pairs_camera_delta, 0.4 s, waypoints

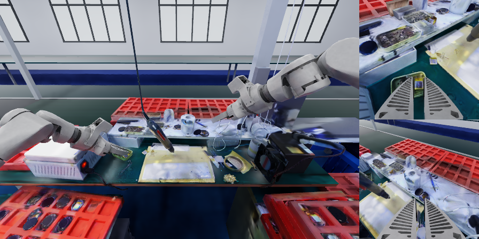R 160 0 635, -40 31 86, 82 -29 49, 19. L -275 158 716, 41 42 81, 76 32 -56, 25. Base. Camera 539, 0 -86 -51

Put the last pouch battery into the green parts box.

R: position x=+0 y=+0 z=+0 grip=+1 | L: position x=+23 y=-27 z=-11 rotation rx=+3.9 ry=+0.4 rz=-0.8 grip=-1 | base forward=+0 left=+0 turn_left=+0.0
